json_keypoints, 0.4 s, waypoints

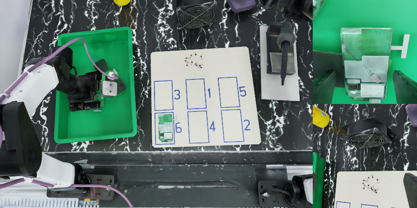R 418 -190 331, 87 33 -38, 11 -86 -49, 88. L 272 309 26, 4 -32 -95, -100 -5 -3, 57. Camera 3 11 850, 29 9 -95, 4 -100 -8
{"right": {"points": [314.5, -229.5, 376.0, 412.5, -143.7, 357.2, 424.4, -236.9, 304.0]}, "left": {"points": [266.9, 347.9, 139.6, 233.8, 307.3, 25.0, 310.6, 310.9, 27.4]}}

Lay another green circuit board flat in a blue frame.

{"right": {"points": [314.5, -229.5, 376.2, 412.5, -143.7, 357.5, 424.5, -236.9, 304.4]}, "left": {"points": [269.0, 347.8, 139.1, 234.9, 309.2, 24.2, 311.1, 312.7, 25.7]}}
